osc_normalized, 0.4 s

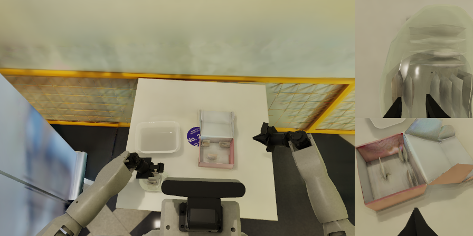R 524 -293 220, 30 71 -64, 92 -39 0, 0. L 387 198 70, -2 -38 -93, -100 8 -1, 24. Camera 10 39 1391, 46 3 -89, 3 -100 -2

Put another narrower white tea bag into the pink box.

[0.000, 0.000, 0.000, 0.000, 0.000, 0.000, 1.00, -0.003, -0.001, -0.037, -0.009, 0.005, -0.004, 0.66]
